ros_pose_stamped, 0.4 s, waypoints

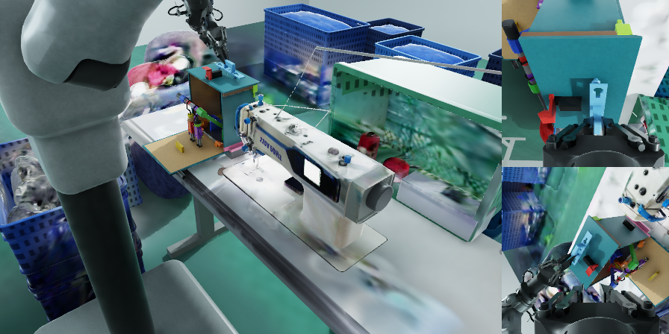R 368 70 450, 44 57 -69, -59 -39 -71, 25. L 537 241 289, -1 -70 -71, 100 -1 0, 13. Camera -124 -763 711, 50 65 -58, 80 -61 0
right_pose: {position: {x: 0.3680, y: 0.0700, z: 0.4505}, orientation: {x: -0.830, y: 0.394, z: -0.085, w: 0.386}}
right_gripper: {position: 0.0254}
left_pose: {position: {x: 0.5368, y: 0.2407, z: 0.2886}, orientation: {x: 0.656, y: 0.653, z: -0.270, w: 0.265}}
left_gripper: {position: 0.0128}

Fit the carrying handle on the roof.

right_pose: {position: {x: 0.3693, y: 0.0717, z: 0.4517}, orientation: {x: -0.830, y: 0.392, z: -0.084, w: 0.387}}
right_gripper: {position: 0.0257}
left_pose: {position: {x: 0.5354, y: 0.2420, z: 0.2863}, orientation: {x: 0.654, y: 0.653, z: -0.273, w: 0.266}}
left_gripper: {position: 0.0059}
